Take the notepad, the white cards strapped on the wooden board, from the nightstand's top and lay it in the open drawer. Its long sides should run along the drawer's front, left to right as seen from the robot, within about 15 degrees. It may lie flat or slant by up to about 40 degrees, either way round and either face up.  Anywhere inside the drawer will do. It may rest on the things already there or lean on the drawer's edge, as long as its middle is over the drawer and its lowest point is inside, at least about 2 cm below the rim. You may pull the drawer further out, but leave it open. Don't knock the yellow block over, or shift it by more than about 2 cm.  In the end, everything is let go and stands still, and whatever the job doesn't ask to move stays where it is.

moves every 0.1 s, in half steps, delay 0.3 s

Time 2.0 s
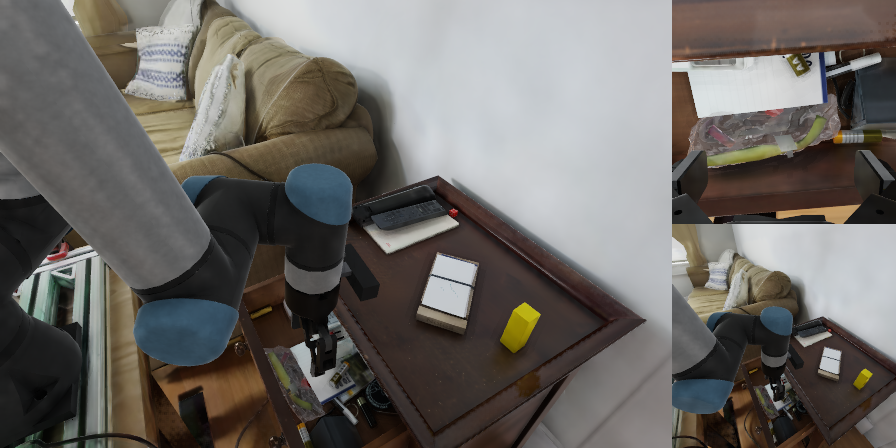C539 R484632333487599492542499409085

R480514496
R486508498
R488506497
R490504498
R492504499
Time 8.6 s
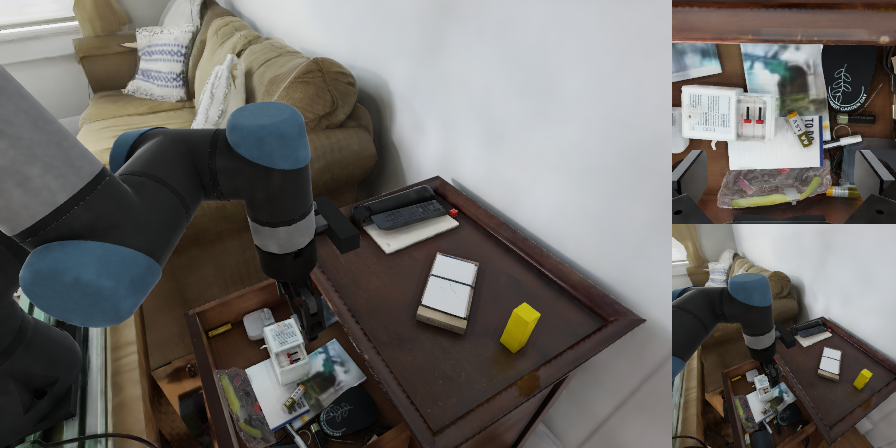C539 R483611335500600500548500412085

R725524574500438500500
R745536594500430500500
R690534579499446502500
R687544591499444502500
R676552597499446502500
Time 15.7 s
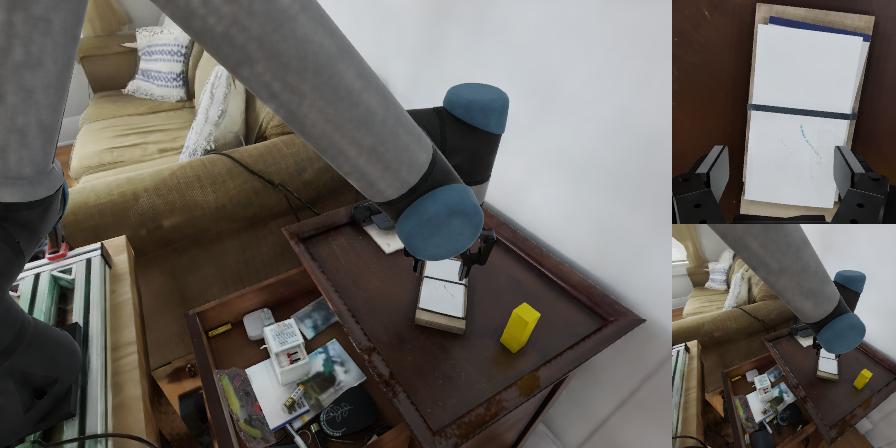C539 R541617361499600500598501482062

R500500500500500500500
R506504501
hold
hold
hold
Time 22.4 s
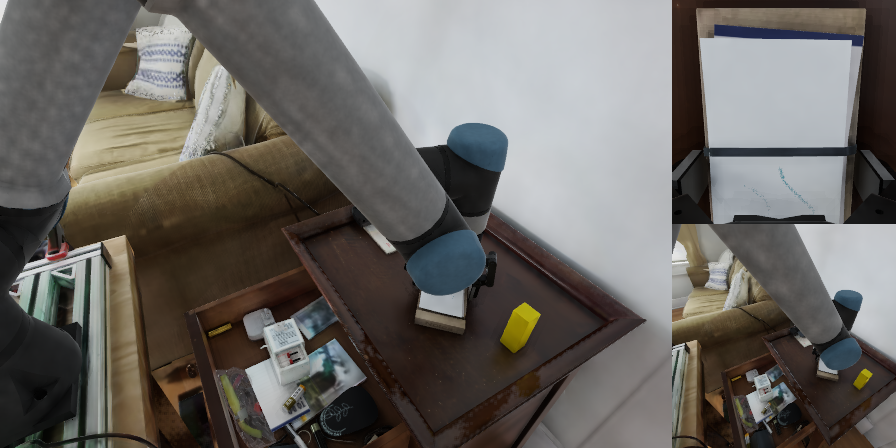C539 R545631362500600500596500471085

hold
R500500500500502500495
R500500500500502500495
R498500499500502500489
R498500499500500500489
R498498499500500500482
R498498499500500500482
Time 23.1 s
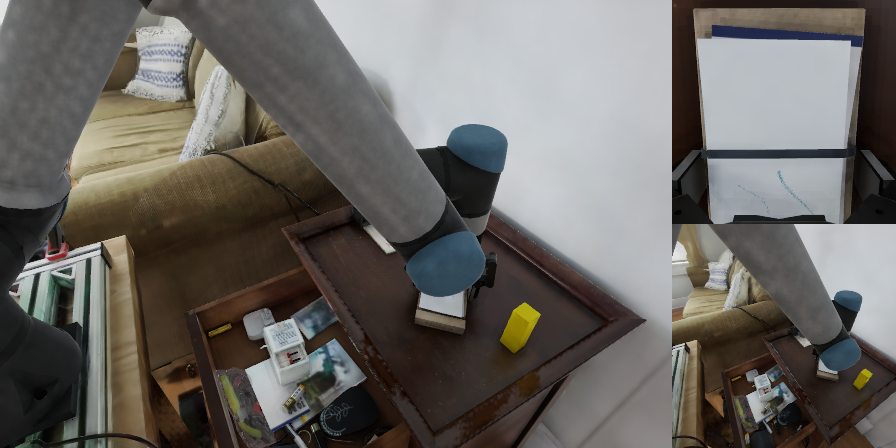C539 R545631362500600500596500471083

R498486499500500500483
R498476499500500500483
R496450498500490500483
R494428498500482500490
R471408492500466500490
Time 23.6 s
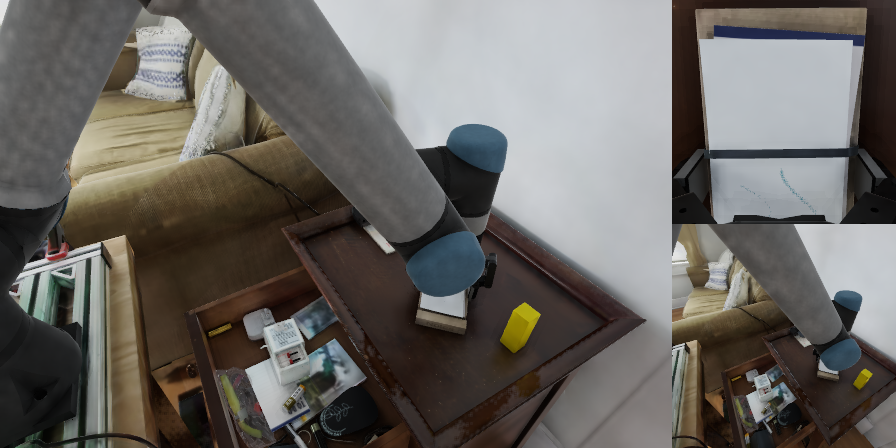C539 R545631362500600500596500471079

R449396487500452500490
R431398484500442500490
R419406481500436500490
R425422481501440498490
R434436482501446498490
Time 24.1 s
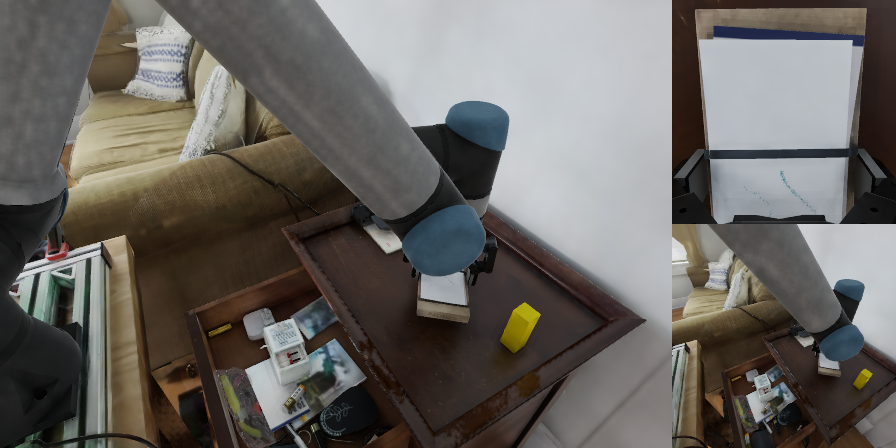C539 R542622361500600500598500483079

R454456487501462498490
R471470492500476500490
R485482496500486500490
R493488497500492500490
R496490498
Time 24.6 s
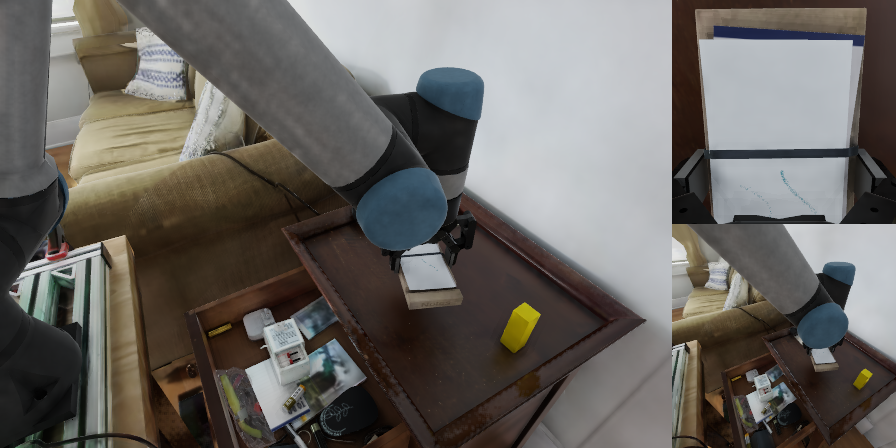C539 R532611359500600500599500511079

R498492499
R498492499
R500494500
hold
hold
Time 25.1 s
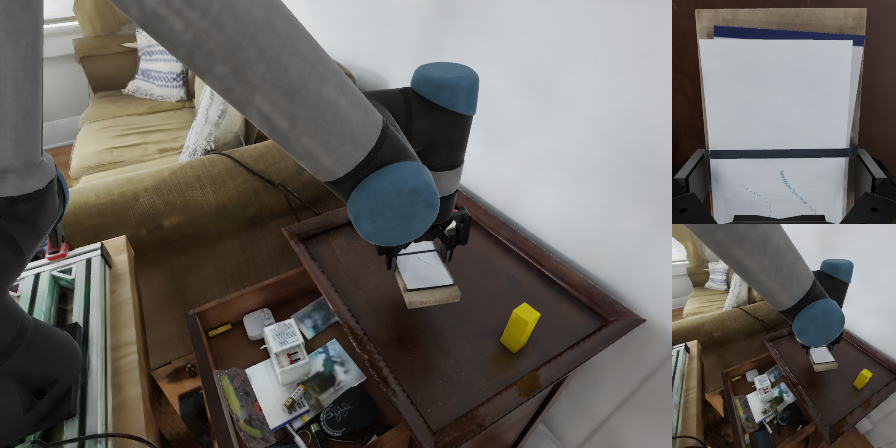C539 R530610358500600500599500516079

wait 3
R489504495
R456512486500492500490
R409522470500484500490
R354532455500474500490
R302538444500464500490
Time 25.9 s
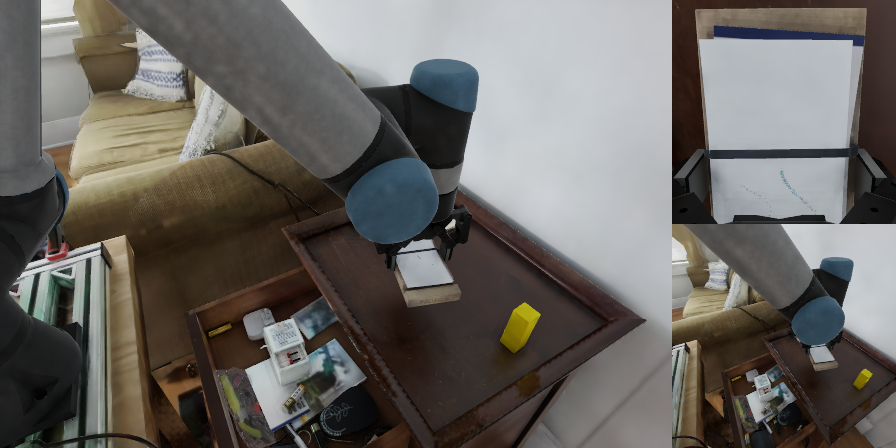C539 R530609358500600500599500516079

R261542437500458500490
R305532452500466500490
R294530453501464498490
R299526457501466498490
R303524462501468498490
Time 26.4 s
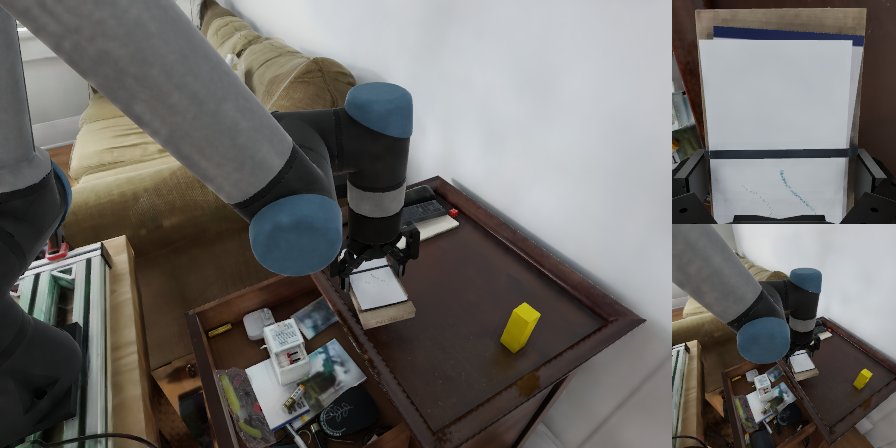C539 R508614352499600500596501529079

R337518469500474500490
R385512479500482500490
R431506488500488500490
R463504495500494500490
R484502497
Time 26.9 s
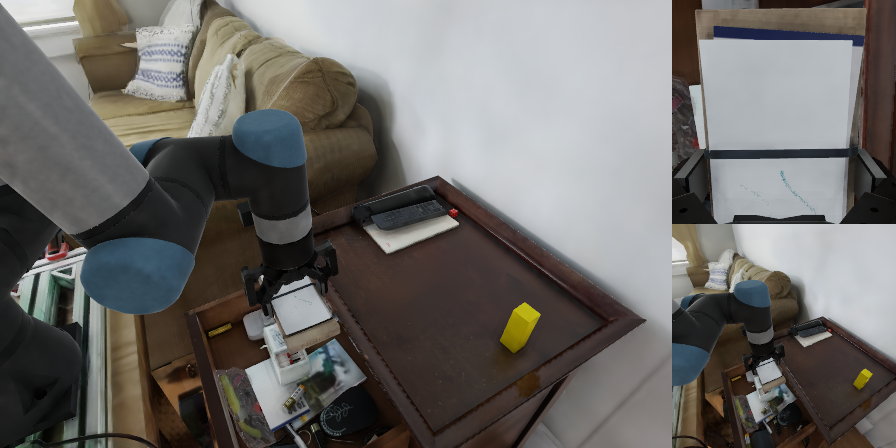C539 R479618345500600500589500545079

R492500499
hold
hold
hold
hold
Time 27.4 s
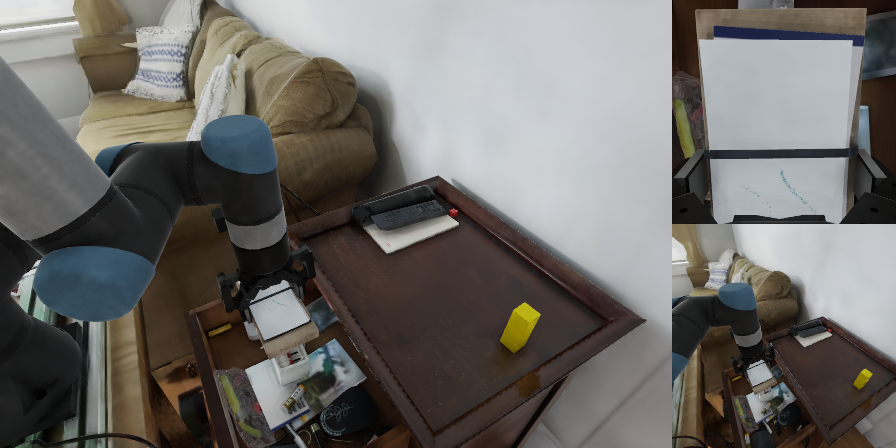C539 R472618344500600500588500548079

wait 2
R502512501
R502524501
R502536501
R502546501
R499550502
R499552502
R497546501
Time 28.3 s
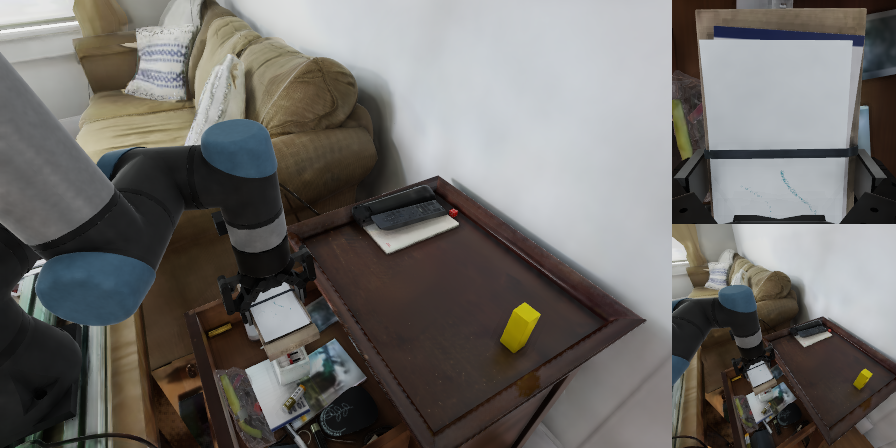C539 R472620344500600500588500548079

R497546501
R497546501
R497548501
R497550501
R497550501
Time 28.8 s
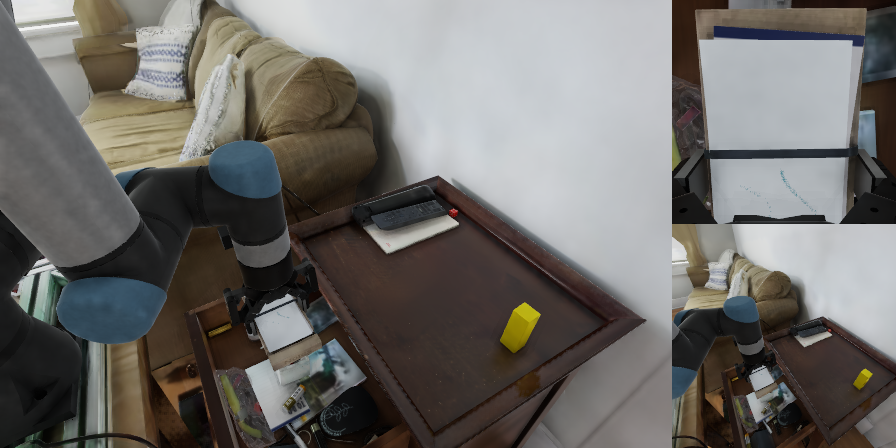C539 R473627344500600500588500548079

R497548501
R499546502
R499534502
R501532503
R501530503
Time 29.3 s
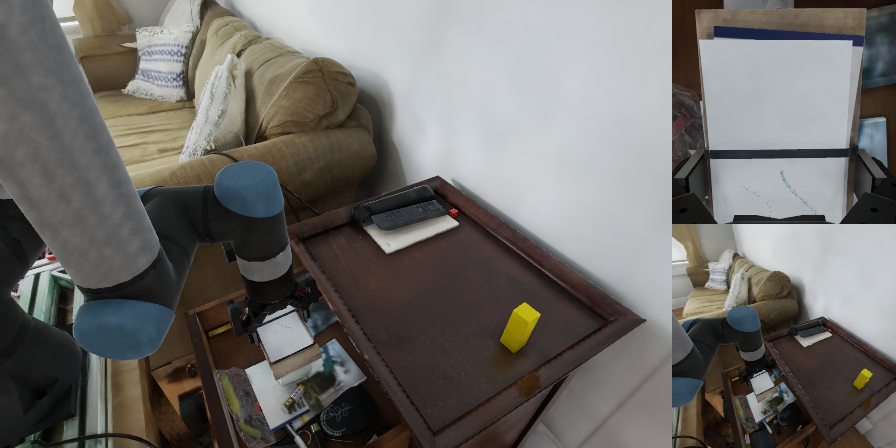C539 R473634344500600500588500548079

R501530503
R501528503
R501528503
R501526503
R499524502
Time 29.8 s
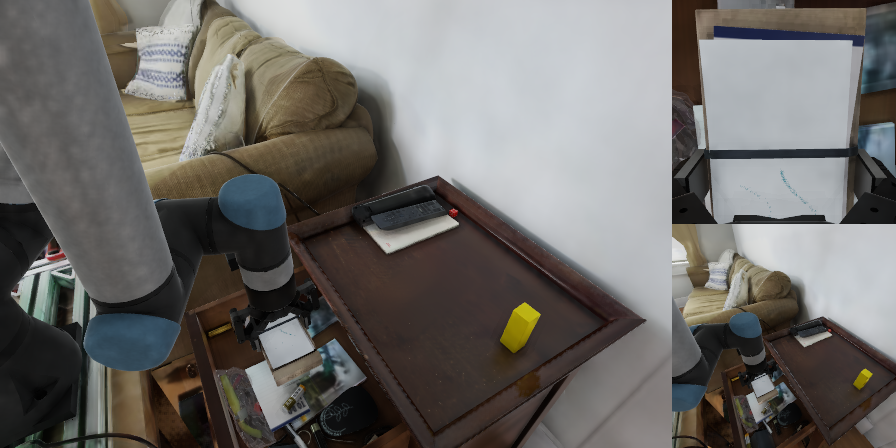C539 R473638344500600500588500548079

R499522502
R499520502
R499518502
R501516503
R501516503
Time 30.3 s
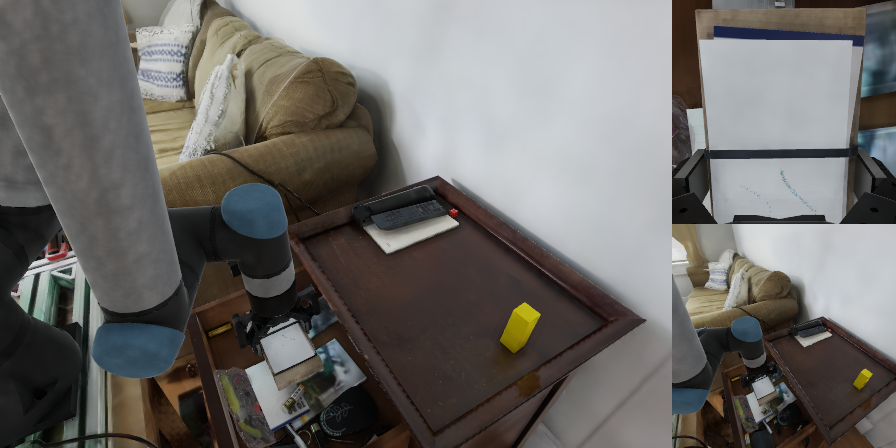C539 R473642344500600500588500548079

R501514503
R501514503
R499512502
R499512502
R499512502
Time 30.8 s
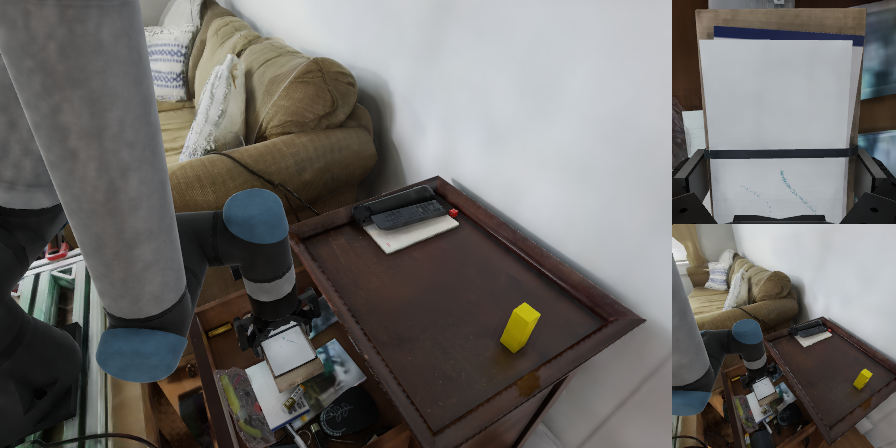C539 R473644344500600500588500548079

R499512502
R499512502
R499512502
R499512502
R501512503
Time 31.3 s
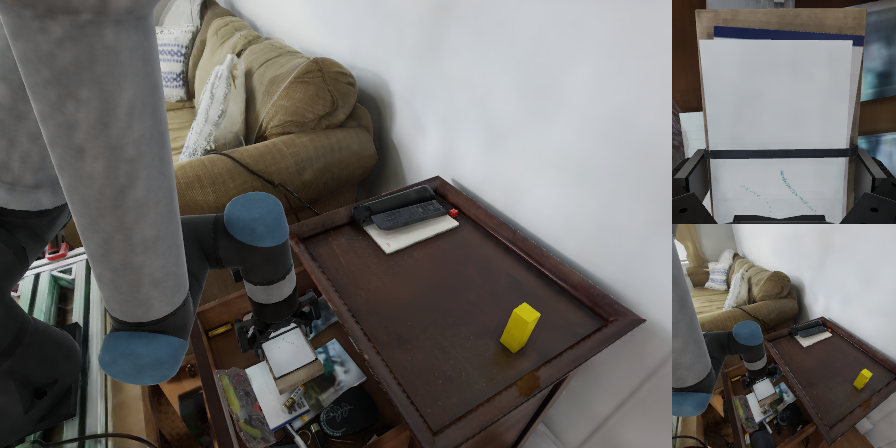C539 R473645344500600500588500548079

R501512503
R501510503
R499508502
R499506502
R499504502
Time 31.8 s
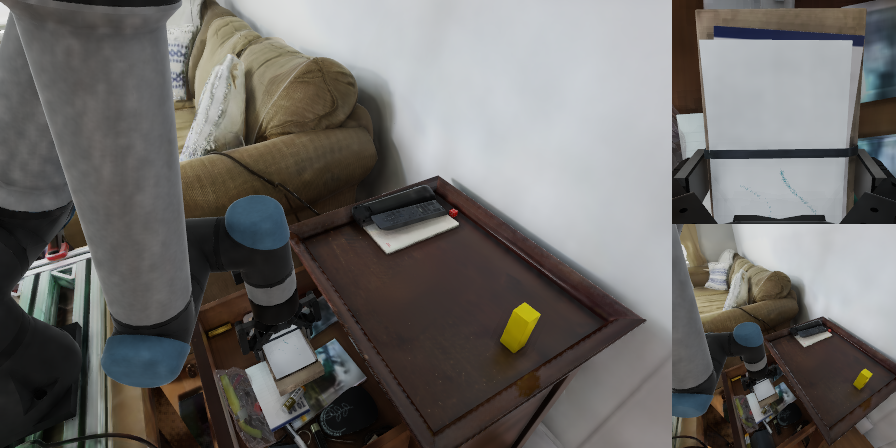C539 R473646344500600500588500548079

R498504504
R499502502
hold
hold
hold
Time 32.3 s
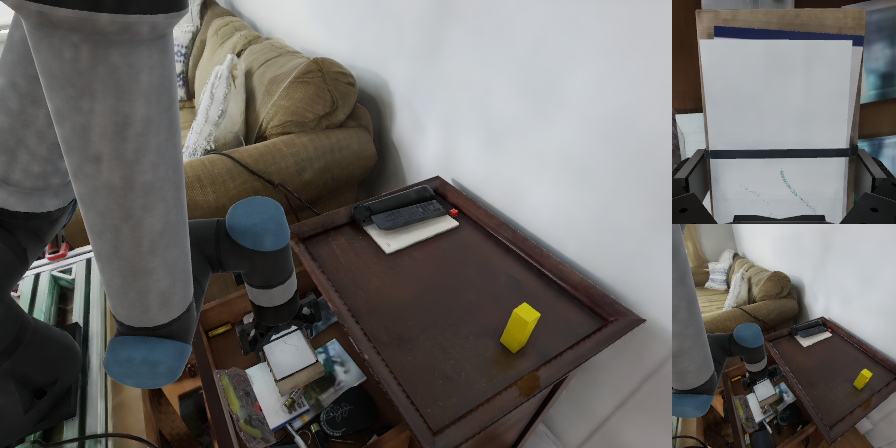C539 R473647344500600500588500548079

R499502502500500500514
R499502502500500500506
R499500502500500500506
R497500501500500500506
R497490501
R497478501
R497454501
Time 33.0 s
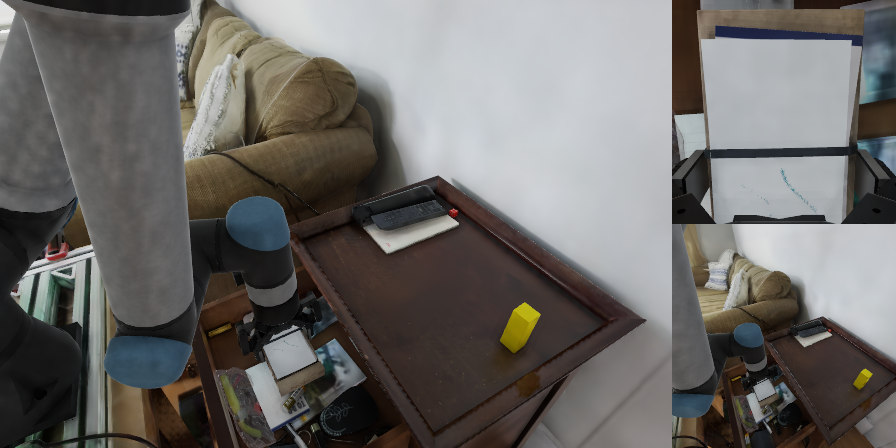C539 R473647344500600500588500548081

R497430501
R494400498
R493376497
R487358494
R483348493
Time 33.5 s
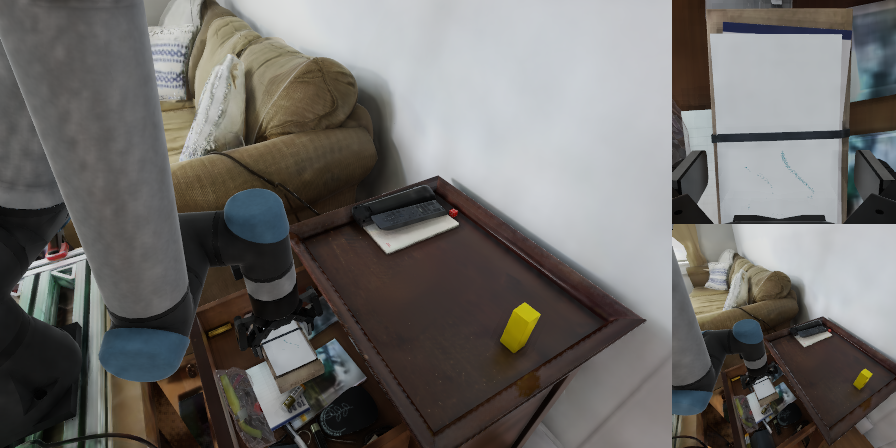C539 R473642345500600500588500548085

R482356492
R482368490
R484392491
R486414492
R492442494
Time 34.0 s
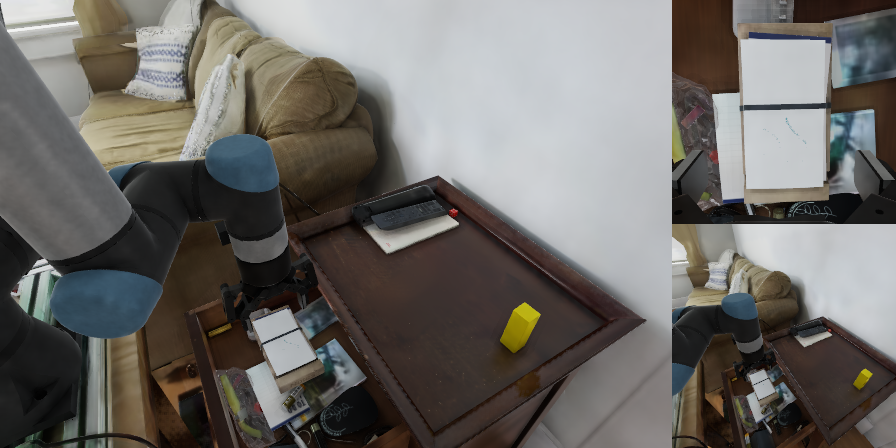C539 R472622344500600500588500548085

R495464496
R499480497
R501488498
R501492498
R501496498
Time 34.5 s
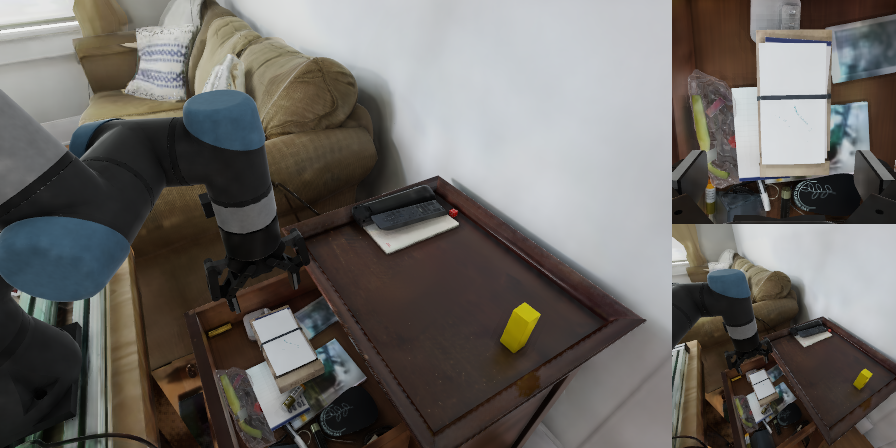C539 R470611343500600500588500548085

hold
hold
hold
hold
hold
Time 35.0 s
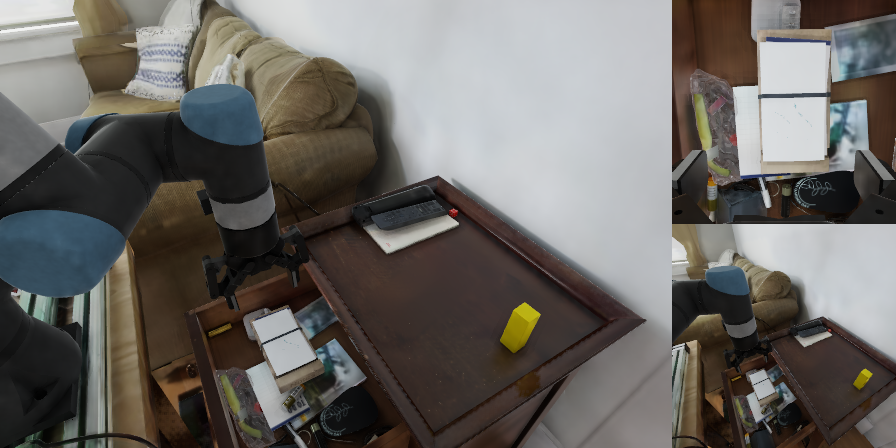C539 R470609343500600500588500548085

hold
hold
hold
hold
hold
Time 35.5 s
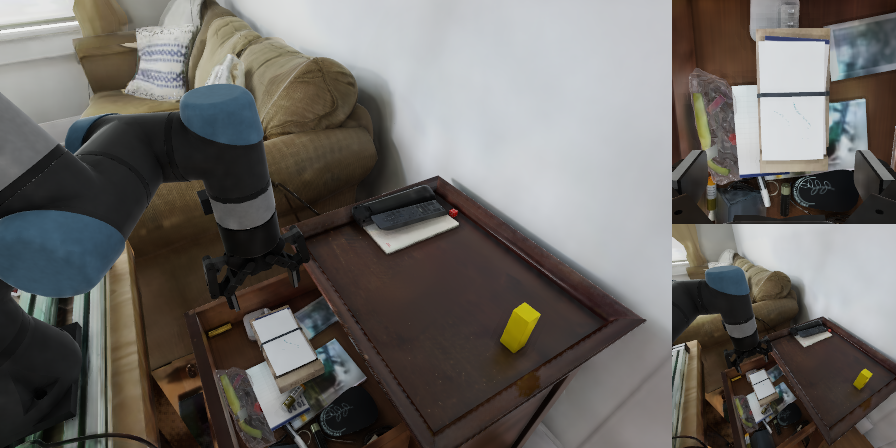C539 R470609343500600500588500548085

hold
hold
hold
hold
hold
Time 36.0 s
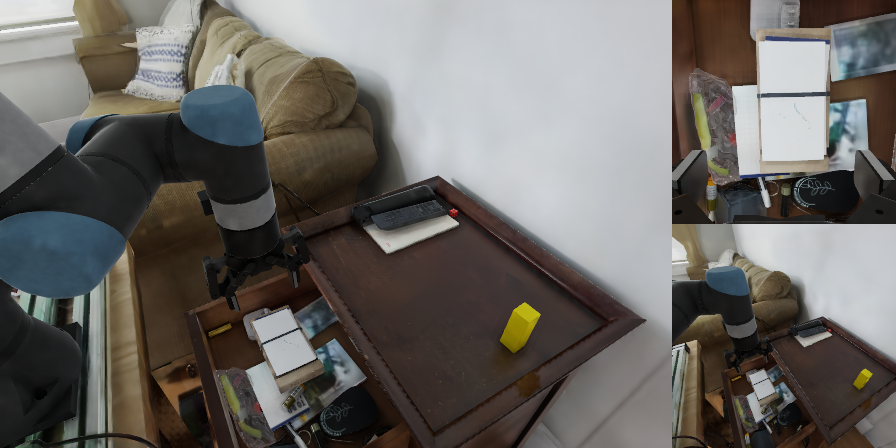C539 R470610343500600500588500548085

done
